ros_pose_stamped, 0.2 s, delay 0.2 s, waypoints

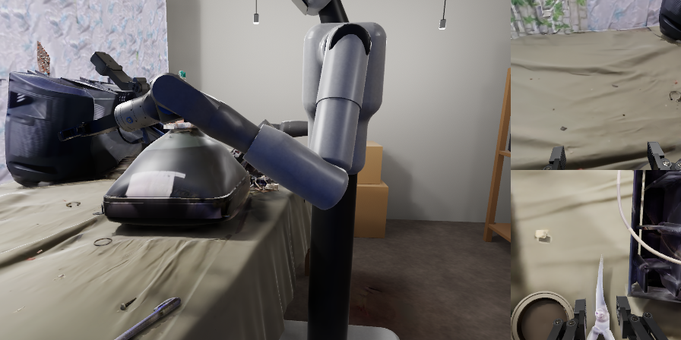R 389 -366 41, 67 -15 -72, -16 -99 6, 27. L 566 320 281, 92 -28 -27, -29 -96 2, 72. Camera 102 1006 359, 12 -97 -21, -99 -12 0
right_pose: {position: {x: 0.3887, y: -0.3663, z: 0.0407}, orientation: {x: 0.926, y: -0.062, z: 0.368, w: 0.059}}
right_gripper: {position: 0.0267}
left_pose: {position: {x: 0.5662, y: 0.3195, z: 0.2806}, orientation: {x: 0.790, y: -0.112, z: 0.595, w: 0.095}}
left_gripper: {position: 0.0724}

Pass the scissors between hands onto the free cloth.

right_pose: {position: {x: 0.3877, y: -0.3661, z: 0.0376}, orientation: {x: 0.926, y: -0.063, z: 0.367, w: 0.060}}
right_gripper: {position: 0.0215}
